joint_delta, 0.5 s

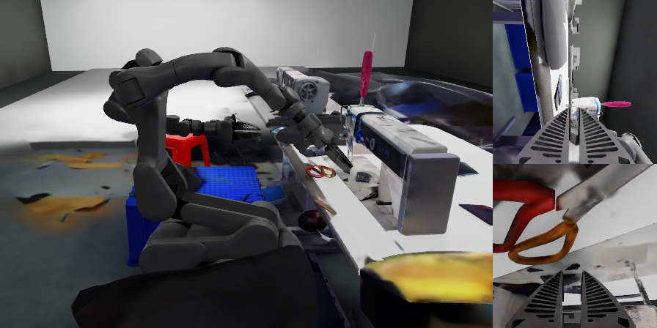R joints 26 -1 -131 -79 -13 -18 61, 733 -24 21, 71 -24 -66, 33 94 0, 32. L joints 156 12 -10 -153 -104 1 -8, 383 234 72, 99 -12 0, 0 0 100, 15. Camera 518 -1419 529, -11 93 -34, 99 11 0

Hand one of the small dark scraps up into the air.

R495501501503498502500501 L500500500500500500500499
